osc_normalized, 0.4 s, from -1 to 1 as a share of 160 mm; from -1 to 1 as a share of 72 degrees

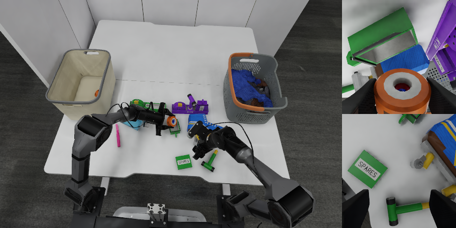R 229 -163 166, 24 19 -95, 79 -61 8, 71. L 380 -28 82, 17 -78 -60, 93 -7 35, 54. Camera -98 -29 973, 51 1 -86, 5 -100 2

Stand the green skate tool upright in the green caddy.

[-0.089, -0.162, -0.236, -0.288, -0.054, 0.431, 0.19, 0.028, 0.020, -0.042, 0.011, -0.012, -0.003, 0.16]
